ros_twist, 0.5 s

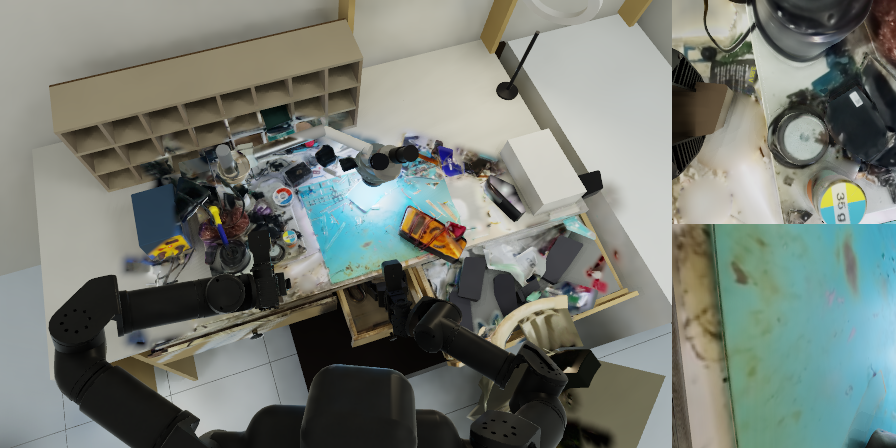R 494 -98 -114, 72 18 -67, 24 -97 0, 73. L 389 196 43, 25 5 -97, 20 -98 0, 31. Camera 49 40 1222, 41 0 -91, 3 -100 2

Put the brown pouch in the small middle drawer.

right_twist: {linear: {x: -0.089, y: -0.027, z: 0.094}, angular: {x: 0.00, y: 0.00, z: 0.00}}
right_gripper: {position: 0.072}
left_twist: {linear: {x: 0.000, y: 0.000, z: 0.000}, angular: {x: 0.00, y: 0.00, z: 0.00}}
left_gripper: {position: 0.000}
